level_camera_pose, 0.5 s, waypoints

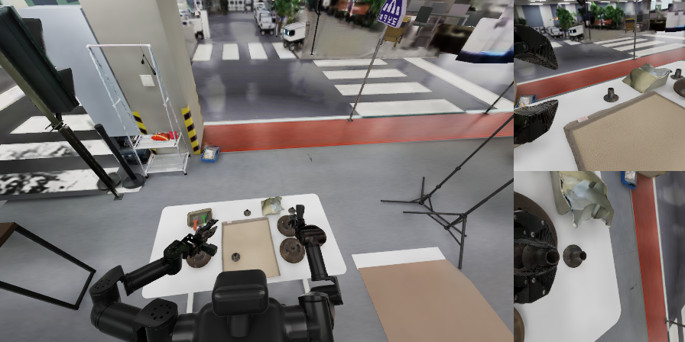R 262 1188 707, 6 66 75, 100 0 -8, 23. L -239 1097 600, 41 45 79, -21 89 -40, 45. Camera 1278, 0 73 69, 100 0 0
R566797427506566575600500492023 L440774400541545579479589460045

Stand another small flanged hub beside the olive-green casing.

R581805444515564575598501480000 L440774400541545579479589459046
